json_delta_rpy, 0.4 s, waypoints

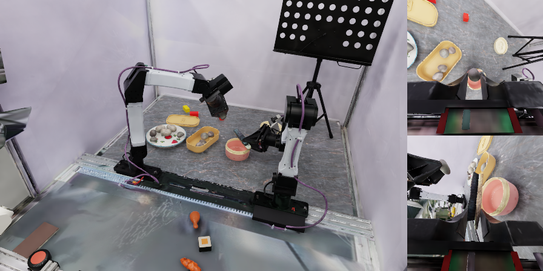R 246 -119 103, 30 94 -18, 33 -28 -90, 32. L 297 15 197, 78 0 -63, 32 -86 40, 31. Camera -778 -256 817, 79 26 -56, 32 -95 0

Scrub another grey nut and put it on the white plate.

{"right": {"position": {"x": 0.0, "y": -0.1, "z": 0.0}, "rotation": {"roll": 0.0, "pitch": -0.1, "yaw": 0.0}, "grip": 0.00}, "left": {"position": {"x": 2.5, "y": -77.5, "z": -12.4}, "rotation": {"roll": 12.1, "pitch": -17.5, "yaw": -24.2}, "grip": 0.00}}
